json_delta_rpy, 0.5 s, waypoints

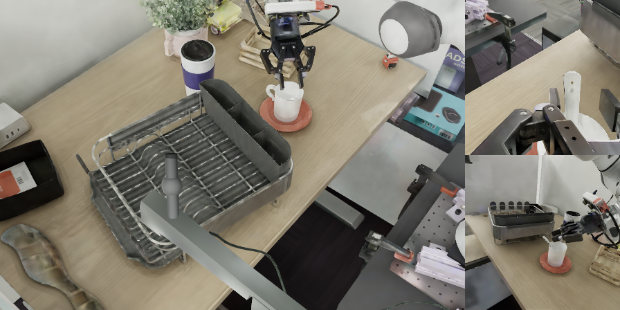R 555 -35 127, -64 61 -47, 69 72 -1, 43. Camera 102 780 988, 38 -50 -78, -78 -63 2

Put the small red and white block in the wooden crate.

{"arm": {"position": {"x": -10.0, "y": -65.9, "z": 84.9}, "rotation": {"roll": -16.6, "pitch": -6.4, "yaw": -17.0}, "grip": 0.79}}
